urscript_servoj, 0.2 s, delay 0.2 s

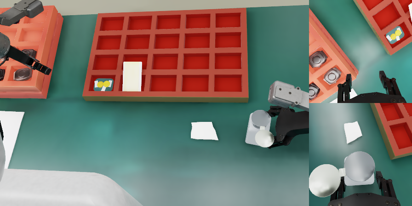R joints 50 73 -96 -77 41 -21 46, 335 -304 60, 13 70 -70, 98 -18 1, 59. L joints -92 56 112 -94 -104 54 13, 458 267 142, 22 -13 -97, -49 -87 0, 59. Camera 19 -203 874, 41 19 -89, 9 -98 -16
servoj([0.8779, 1.2781, -1.6695, -1.3495, 0.7120, -0.3659, 0.7945]) # right
rq_move(46) # right
servoj([-1.6078, 0.9751, 1.9569, -1.6431, -1.8142, 0.9403, 0.2299]) # left
rq_move(48) # left

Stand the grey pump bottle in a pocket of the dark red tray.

servoj([0.8746, 1.2815, -1.6732, -1.3595, 0.7057, -0.3651, 0.7836]) # right
rq_move(129) # right
rq_move(44) # left
